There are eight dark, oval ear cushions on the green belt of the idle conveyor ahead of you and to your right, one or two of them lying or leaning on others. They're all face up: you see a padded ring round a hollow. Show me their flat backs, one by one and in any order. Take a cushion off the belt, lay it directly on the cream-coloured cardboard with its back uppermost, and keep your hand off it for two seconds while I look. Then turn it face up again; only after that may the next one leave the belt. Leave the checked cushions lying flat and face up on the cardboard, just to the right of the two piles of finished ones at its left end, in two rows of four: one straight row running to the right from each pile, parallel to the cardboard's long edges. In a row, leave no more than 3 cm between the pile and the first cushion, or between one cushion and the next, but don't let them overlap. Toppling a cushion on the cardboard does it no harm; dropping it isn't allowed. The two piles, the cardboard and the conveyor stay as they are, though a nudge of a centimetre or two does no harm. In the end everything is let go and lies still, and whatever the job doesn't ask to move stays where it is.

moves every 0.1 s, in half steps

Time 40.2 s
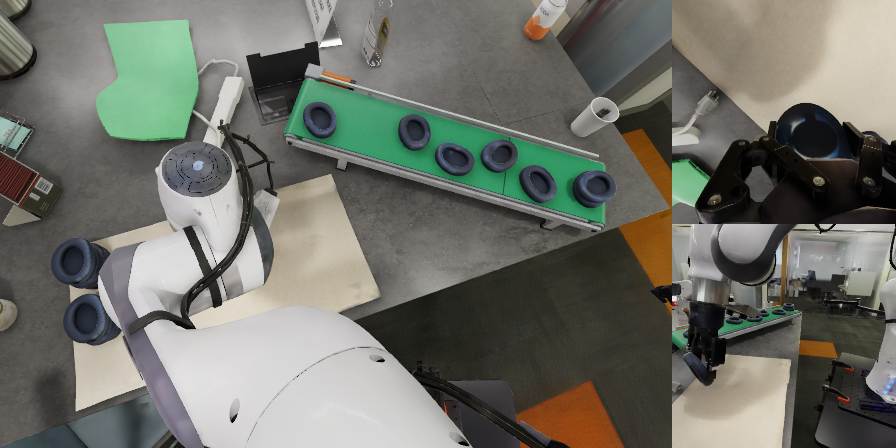C570 R448668296472596502474495404078e527549210

R444470473515458538490
R442470473513458539490
R442472475511458539490
R439476482509458539490
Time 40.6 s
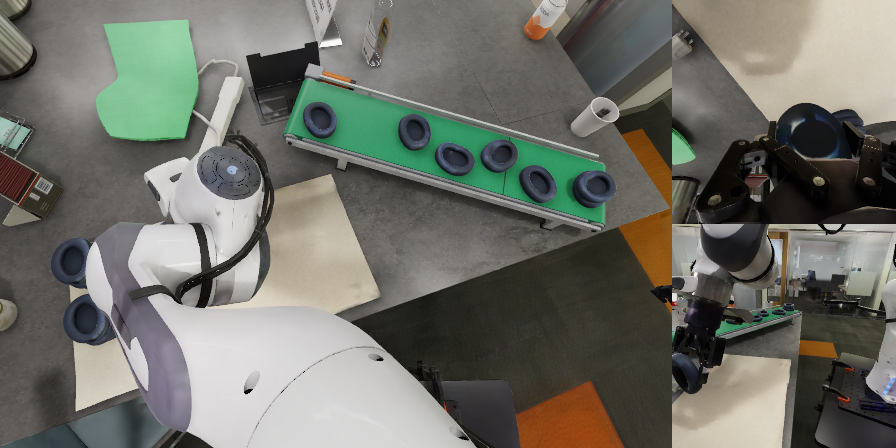C570 R437664294452588499494495400078e528550211

R434478487507458539490
R430480487503458540490
R430480487501460538490
R448484489502468528490
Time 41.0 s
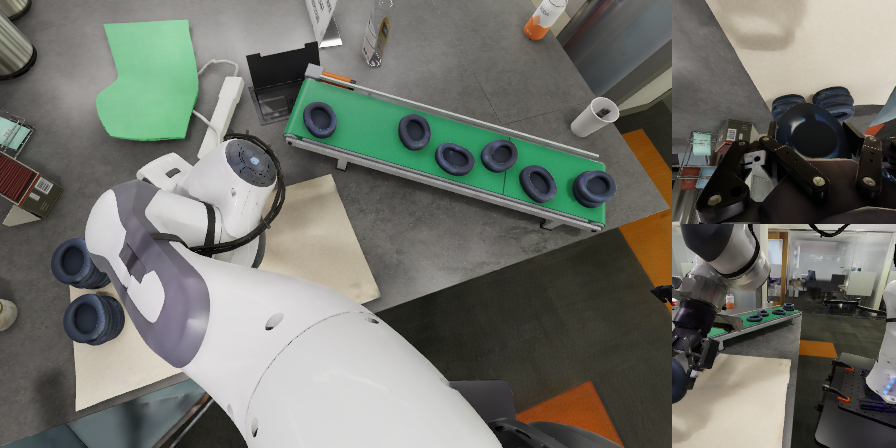C570 R427661293437577489512496401078e527552216

R454486490501472524490
R460488485499474522490
R461488483499476520490
R468490484498480518490
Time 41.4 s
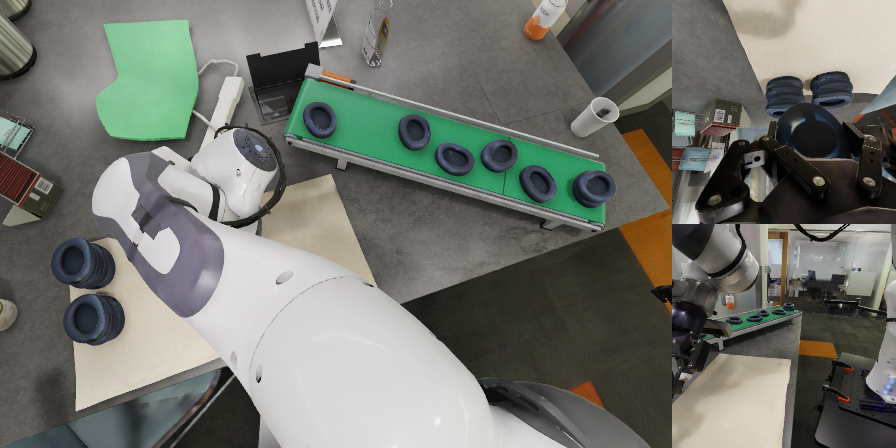C570 R421659293430569482522497403078e527556221

R476492485500484512490
R480492485499484510490
R482492482499484510490
R481492480499484510490
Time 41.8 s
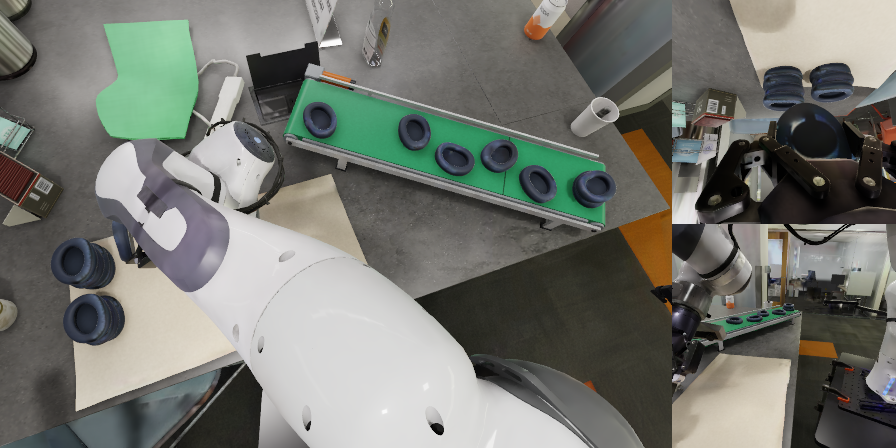C570 R418658294428565477528497404078e526558224

R482492482500486512490
R485494482501488510490
R491496481501490506490
R495496480501492504490
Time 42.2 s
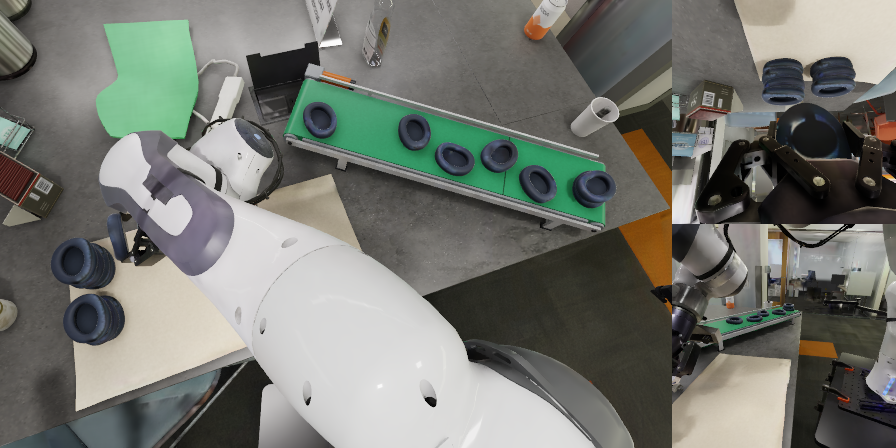C570 R415658294426562474531497405078e526560226

R499496480502492502490
R501496480502492502490
R501496480502494502490
R504498481
